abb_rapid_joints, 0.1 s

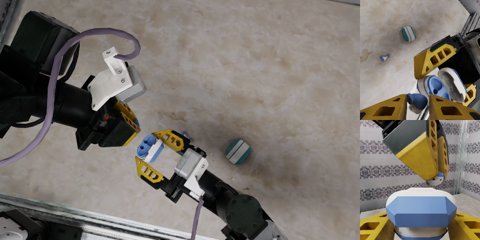R joints 54 95 29 78 -14 3, 220 68 241, 36 91 20, 93 -37 0, 44. L joints -21 83 87 -73 40 20, 247 98 278, 5 -70 -72, -75 -50 44, 16. Camera 151 -7 779, 24 6 -97, 21 -98 -1
T_ROB_R: MoveAbsJ [54.2,95.0,29.5,77.6,-14.0,3.5], vmax, fine, tool0;
T_ROB_R: g_MoveTo 44.1;
T_ROB_L: MoveAbsJ [-21.1,82.7,87.4,-72.8,40.4,19.5], vmax, fine, tool0;
T_ROB_L: g_MoveTo 15.7;

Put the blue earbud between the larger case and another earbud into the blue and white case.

T_ROB_R: g_MoveTo 33.6;
T_ROB_L: MoveAbsJ [-22.9,79.6,87.3,-68.5,44.4,21.7], vmax, fine, tool0;
T_ROB_L: g_MoveTo 11.9;
